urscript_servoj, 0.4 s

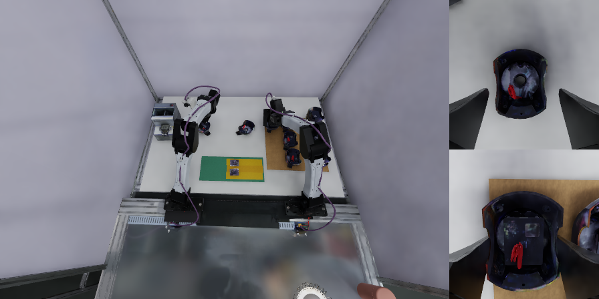R joints 17 125 90 -18 11 13, 509 -178 31, 61 -1 -79, 0 -100 1, 76. L joints -15 130 112 -60 -39 -80, 484 260 83, 31 58 -76, 92 -39 8, 86. Camera -182 57 966, 47 5 -88, 4 -100 -3
servoj([0.2898, 2.1899, 1.5677, -0.3148, 0.1866, 0.2301]) # right
rq_move(35) # right
servoj([-0.2663, 2.2739, 1.9533, -1.0494, -0.6783, -1.3942]) # left
rq_move(6) # left

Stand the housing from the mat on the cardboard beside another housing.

rq_move(0) # right
servoj([-0.2692, 2.3369, 1.9649, -1.0505, -0.6776, -1.3980]) # left
rq_move(3) # left
